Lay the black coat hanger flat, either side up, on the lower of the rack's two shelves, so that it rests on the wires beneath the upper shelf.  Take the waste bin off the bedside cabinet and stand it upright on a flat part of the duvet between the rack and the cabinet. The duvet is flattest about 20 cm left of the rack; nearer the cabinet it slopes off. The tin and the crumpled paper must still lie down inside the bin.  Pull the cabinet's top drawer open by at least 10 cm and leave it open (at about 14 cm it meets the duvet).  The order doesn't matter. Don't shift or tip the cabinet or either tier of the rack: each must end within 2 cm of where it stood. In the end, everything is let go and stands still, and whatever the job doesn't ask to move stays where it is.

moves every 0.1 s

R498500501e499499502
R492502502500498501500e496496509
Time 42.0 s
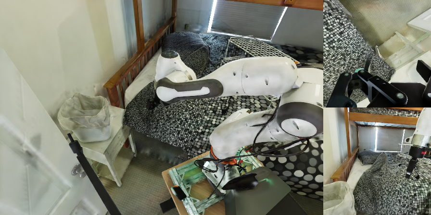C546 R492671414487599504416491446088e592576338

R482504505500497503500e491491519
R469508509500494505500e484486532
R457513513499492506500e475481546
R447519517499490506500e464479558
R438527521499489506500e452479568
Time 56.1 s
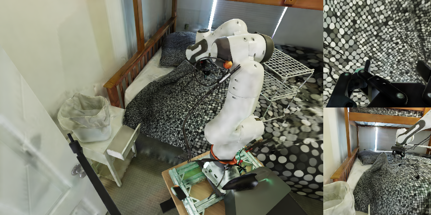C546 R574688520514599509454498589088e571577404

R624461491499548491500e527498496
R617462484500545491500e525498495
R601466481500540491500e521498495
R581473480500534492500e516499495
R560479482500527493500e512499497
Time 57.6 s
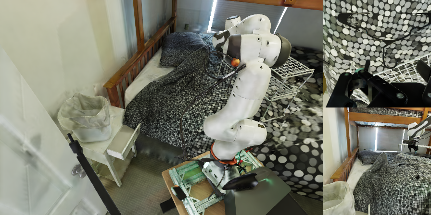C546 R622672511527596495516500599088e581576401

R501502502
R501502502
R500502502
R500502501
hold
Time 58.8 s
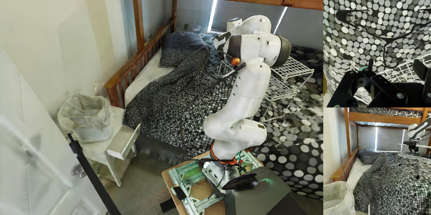C546 R626676511526596494517501598073e583577403

R523541494503498508486
R523541494503498509480
R523541494504498510485
R521538494504498509486
R520537495504498508488
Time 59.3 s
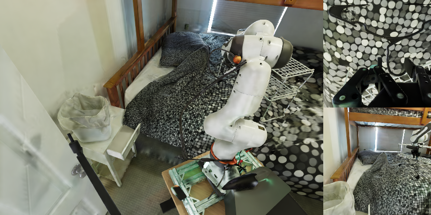C546 R635689508518598495518502598047e587580406

R518534496504498507492
R512527498503498505492
R509523499503498504500
R507520499503498503500
R505518500504498503500
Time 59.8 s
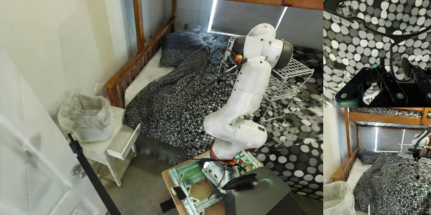C546 R641700507514599495517502599039e591583410

R505515500503499502500
R504513499503499502500
R504511499503499502500
R504510499503499502500
R504510499503499502500
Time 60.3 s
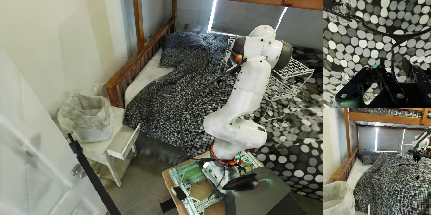C546 R643704507513599495517502598039e592584412

R504510499503498502500
R503509500503498501500
R502506500503498501500
R501504500503499501500
R501502500503499501500
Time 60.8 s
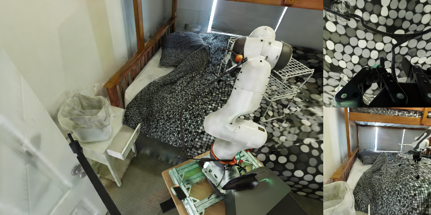C546 R644707507513599495517502599039e593585413

R501501500503499501500
R501501500503499501500
R500501499503499501500
R499501498
R497500498
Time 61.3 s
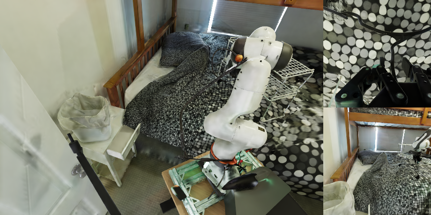C546 R645708507512599498516500599039e593585413

R496498498
R497497498
R498496498
R499496498
R500498499
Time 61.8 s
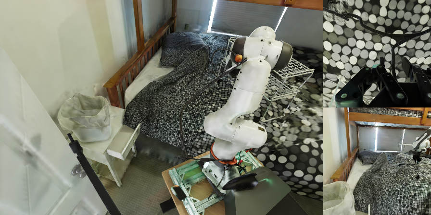C546 R644707507512599499516499599039e593585412

hold
hold
hold
hold
R500501500499500500460
R501501500499500500460
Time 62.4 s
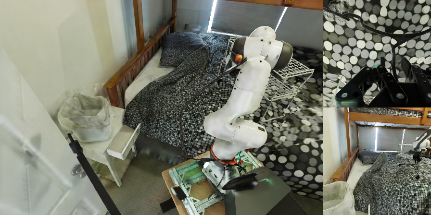C546 R644707506512599499516499599033e593584412

R501501500499500500463
R501501500499500500472
R501501500499500500481
R501501500499500500490
R501501500499500500493
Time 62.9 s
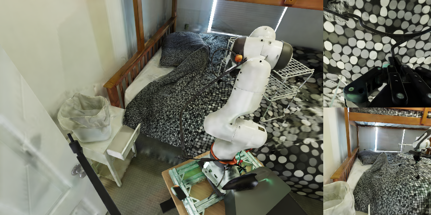C546 R644707506512599499516499599007e593584412

R501501500499500500493
R501500500499500500493
R501500501
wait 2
R501501502
R493489503
